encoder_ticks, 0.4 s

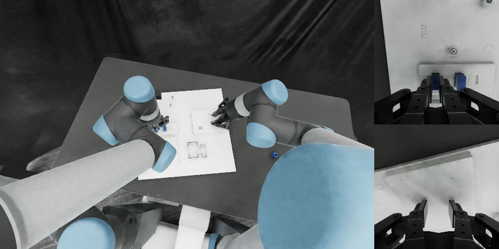R joints -185 -71 126 -142 -60 84, 476 -33 42, 0 50 -87, -100 0 0, 30. L joints -207 -85 138 -143 -90 -42, 392 204 42, 0 0 -100, 26 -96 0, 9. Camera 143 26 758, 37 7 -93, 18 -98 0
-57,1245,3478,428,1361,3007,30,-306,1083,3621,417,1027,1571,9

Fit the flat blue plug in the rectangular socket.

-57,1245,3478,428,1361,3007,30,-305,1091,3623,408,1027,1571,0
